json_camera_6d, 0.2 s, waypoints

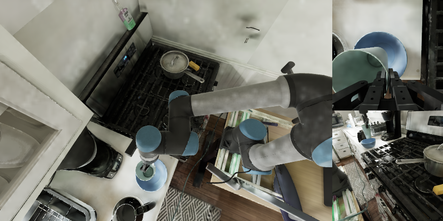R -72 230 722, -6 52 85, 43 -76 49, 4. Camera 967, 0 -43 -90
{"arm": {"position": [-0.072, 0.230, 0.722], "rotation": [-0.900, -0.398, 0.177, 0.431, -0.757, 0.491], "gripper": 0.004}}

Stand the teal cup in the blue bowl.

{"arm": {"position": [-0.062, 0.237, 0.722], "rotation": [-0.923, -0.349, 0.163, 0.382, -0.778, 0.498], "gripper": 0.000}}
